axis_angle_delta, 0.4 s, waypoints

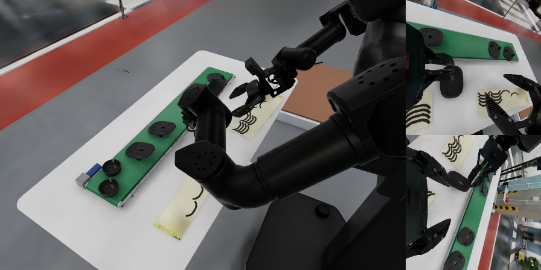R 427 -143 87, 70 30 -64, 41 -91 1, 96. L 488 -20 64, 25 -48 -84, -95 6 -31, 4. Camera 113 645 799, 33 -62 -72, -88 -47 0

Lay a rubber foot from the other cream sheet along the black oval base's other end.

right position: 0.3 2.9 -0.6; rotation: 0.13 0.10 -0.99 4.3; gripper: 9.6
left position: 0.2 0.0 -0.5; rotation: -0.01 -0.08 1.00 0.4; gripper: 1.7
